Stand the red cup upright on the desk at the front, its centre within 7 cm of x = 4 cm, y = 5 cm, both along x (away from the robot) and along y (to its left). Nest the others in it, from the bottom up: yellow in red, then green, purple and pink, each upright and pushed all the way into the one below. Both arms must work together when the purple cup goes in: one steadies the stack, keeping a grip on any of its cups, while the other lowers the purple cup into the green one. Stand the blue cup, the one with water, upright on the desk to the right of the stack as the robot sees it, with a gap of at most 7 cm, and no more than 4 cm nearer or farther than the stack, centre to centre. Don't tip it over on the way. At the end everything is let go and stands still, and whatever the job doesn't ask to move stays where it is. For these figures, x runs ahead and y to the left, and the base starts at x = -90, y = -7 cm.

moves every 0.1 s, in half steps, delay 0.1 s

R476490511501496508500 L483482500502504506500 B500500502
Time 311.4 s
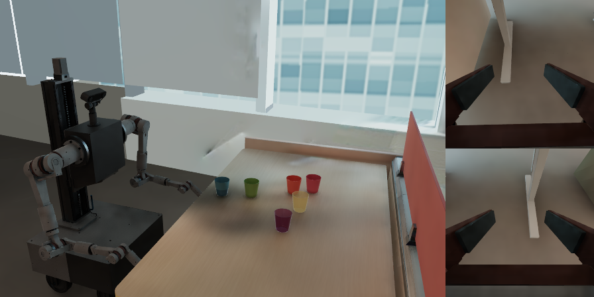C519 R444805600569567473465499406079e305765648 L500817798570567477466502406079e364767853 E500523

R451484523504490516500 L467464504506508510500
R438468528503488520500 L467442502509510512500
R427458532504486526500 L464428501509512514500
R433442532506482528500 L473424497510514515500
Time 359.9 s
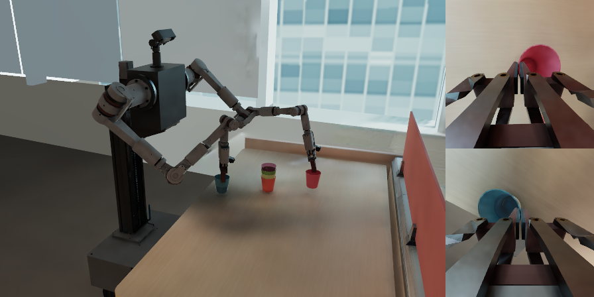C519 R498698691498599512515512402003e446666633 L616694717521595478465486407003e535638789 E500556

R503492501e508492488 L502398499
Re506494487 L503438497
L503482497
hold
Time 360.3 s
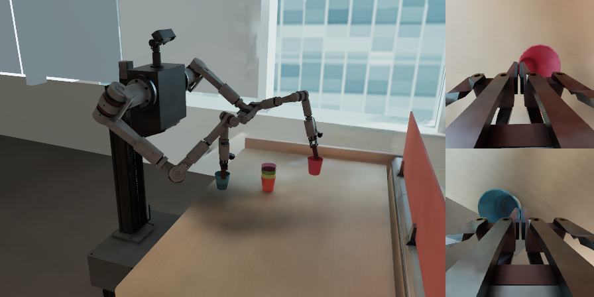C519 R498695692498599513515513402003e448664633 L617678716522595477465486408003e538632788 E500556

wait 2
R523500493 L475484501500504500498
R546500487 L451468501500508500498
R567500479 L432456500500510500498
R581502476 L419450501500512500498
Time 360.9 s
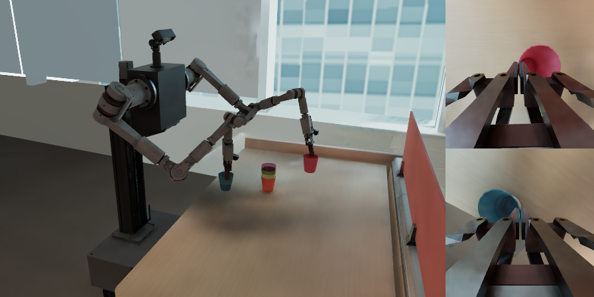C519 R505695689498599512516513402003e451662632 L610674717520595477461486409003e537635790 E500556

R588500473 L408452499500514500498
R588500473 L397456499500514500498
R590500472 L390468497499516498498
R588500473 L386484499500516500498
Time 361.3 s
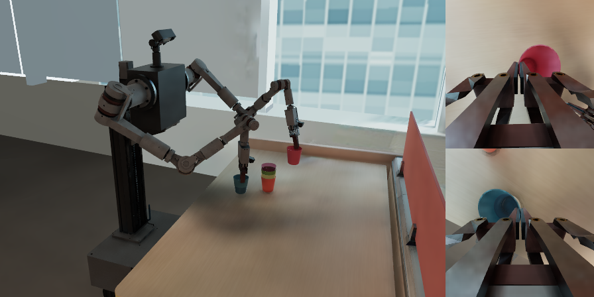C519 R524696683498599512516512402003e460653630 L588664718518595476452487413003e534641792 E500556

R586498473 L395498500500514500498
R582498475 L406504500500512500498
R567498479e529458521 L423506500500510500498e468536489
R554498484e522464524 L437506498500508500498e470532488
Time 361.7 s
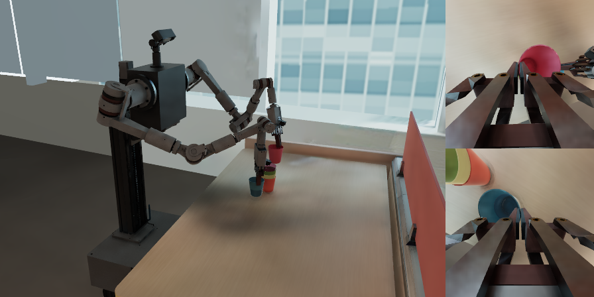C519 R542697678498599512516512402003e468642631 L567663718515596475444487418003e528649793 E500556

R526498496 L465504498
R504496500 L493500498
hold
hold
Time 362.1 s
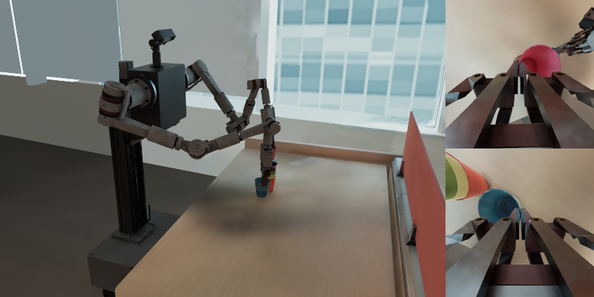C519 R547697676498599512516512402003e471638634 L560664718514596475442487420003e524653792 E500556

hold
R503514503 L501530502
R507530506 L503560503497500499498
R503528503 L500570506
R501522502 L500570506
R501516502 L499558503
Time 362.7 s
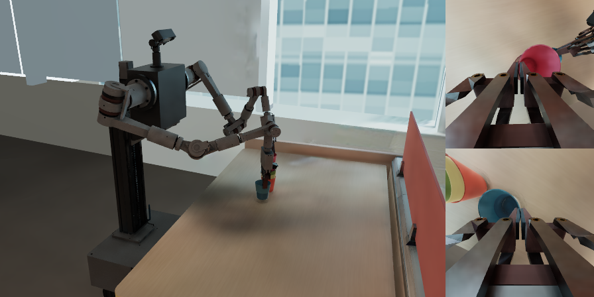C519 R548701677498599513515513402003e470639635 L561675718515595472442486420003e520658796 E500556

R498510501 L497546503
L498530501
L498520501
Re497504508 L500508500
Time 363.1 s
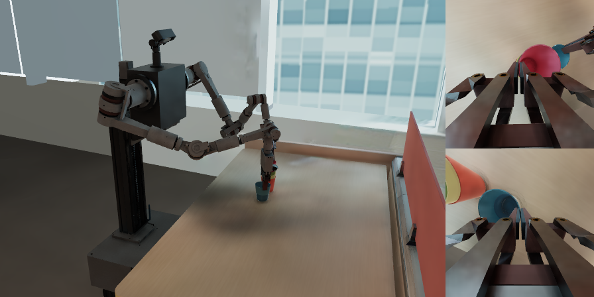C519 R548703678498599513516513402003e470640636 L561684718515595473442486420003e517662800 E500556

Re495506508
hold
hold
hold
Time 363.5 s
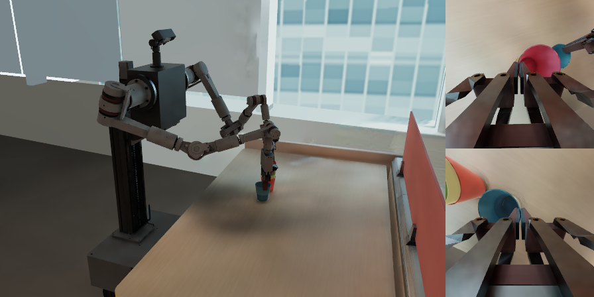C519 R548703677499599513516513402003e470640637 L561685718515595473442486420003e517662800 E500556

R502498499502500499526 L500500500500500500526
R502498499502500499526 L500500500500500500526
R500500500500498500520 L498500501500500500520
hold
hold
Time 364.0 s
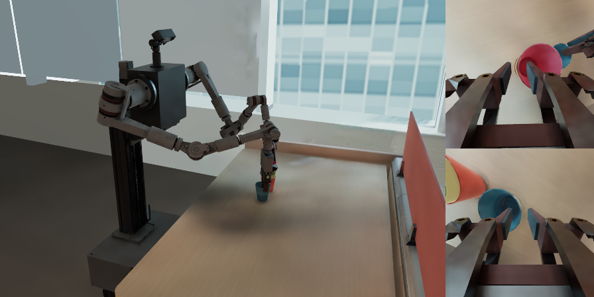C519 R548703678498599513516513402027e469640637 L561685718515595473442486420027e517662800 E500556

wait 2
R500484500 L501484502
R499468498 L501470502
R497454493 L500454506
R493446488 L501444515
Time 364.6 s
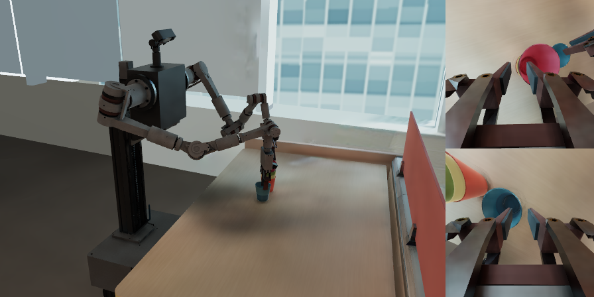C519 R548699677498599513517513402027e470640636 L561682720515595474442487420027e518661800 E500556

R480452471 L506448532
R469460458 L506456549
R471476458e483524477 L507474551
R475488462e481526484 L506486545
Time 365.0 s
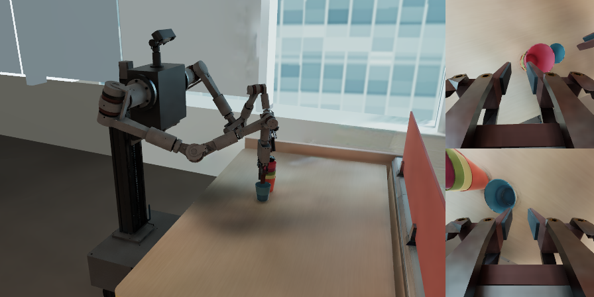C519 R543690671498599513517513402027e469641631 L561672727515595473442486420027e521658801 E500556

R486496480 L503494525
R498500494 L502498506
hold
hold
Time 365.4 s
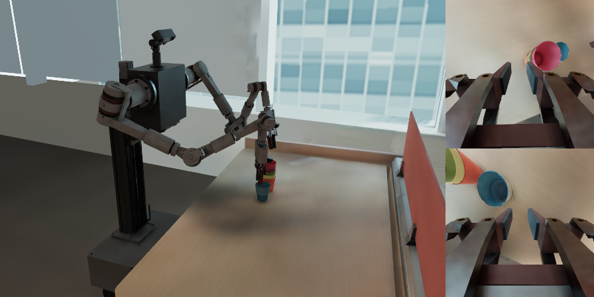C519 R540688667498599513516513402027e467643629 L562670732515595473442487420027e522658804 E500556

hold
hold
hold
hold
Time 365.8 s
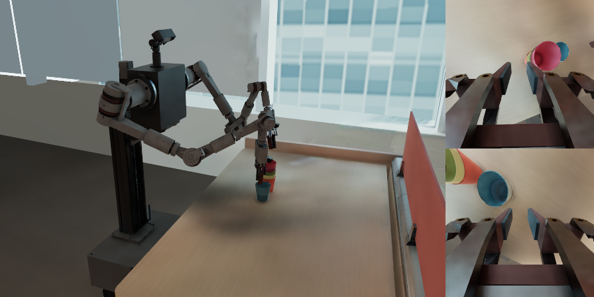C519 R540688667498599513516513402027e467643629 L562670732515595473442487420027e522658804 E500556

hold
hold
hold
hold
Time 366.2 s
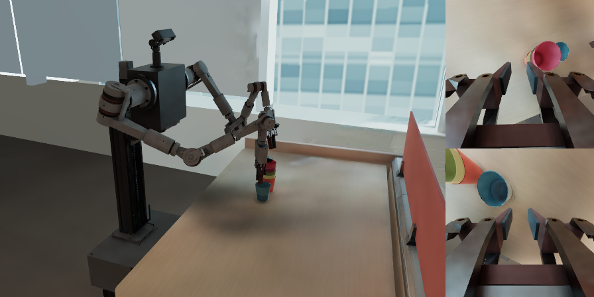C519 R540688667498599513516513402027e467643629 L562670732515595473442487420027e522658804 E500556

hold
hold
hold
hold
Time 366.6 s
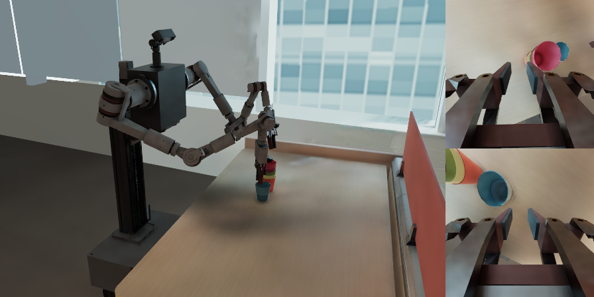C519 R540688667498599513516513402027e467643629 L562670732515595473442487420027e522658804 E500556

done
